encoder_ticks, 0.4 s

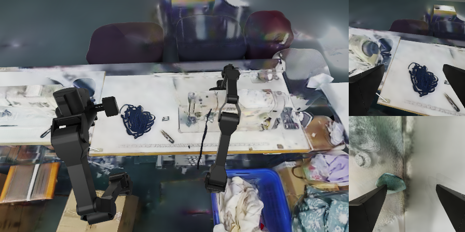R joints -12 143 125 -70 1 -102, 477 -321 25, 2 -3 -100, 100 0 2, 74. L joints 10 61 98 -73 0 -1, 244 254 405, 79 15 -59, 19 -98 0, 86. Camera -118 -40 973, 47 1 -88, -2 -100 -2
1907,3672,3470,1246,2065,884,74,2166,2745,3159,1223,2044,2040,86

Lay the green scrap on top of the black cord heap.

1901,3674,3471,1226,2051,879,73,2166,2745,3159,1223,2044,2040,86
